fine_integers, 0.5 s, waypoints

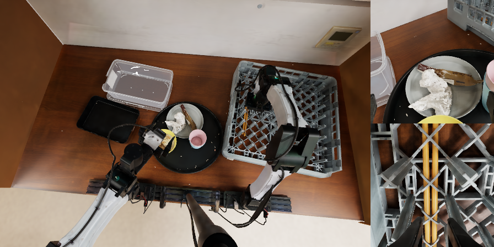R 409 -260 103, 8 -2 -100, -13 -99 1, 21. L 232 128 182, 83 -45 -32, -50 -86 -11, 93. Camera 26 31 905, 33 2 -94, 9 -100 1
40881,-25984,10258,31124,-2098,1230,2126,23185,12849,18196,22833,-7135,16799,9280

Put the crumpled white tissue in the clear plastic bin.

37949,-35079,18713,30686,-5082,2488,3484,30306,9594,18065,29840,-2176,7279,9280
